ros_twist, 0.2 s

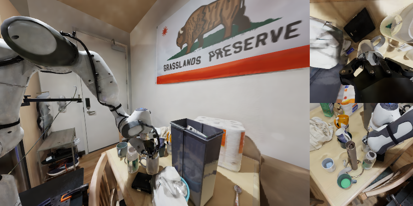R 561 -32 101, 21 1 -98, 0 100 1, 33. Camera 250 -452 530, 62 78 -12, 78 -62 0

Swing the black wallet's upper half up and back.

twist: {linear: {x: -0.007, y: 0.000, z: 0.013}, angular: {x: 0.00, y: 0.00, z: 0.00}}
gripper: {position: 0.040}
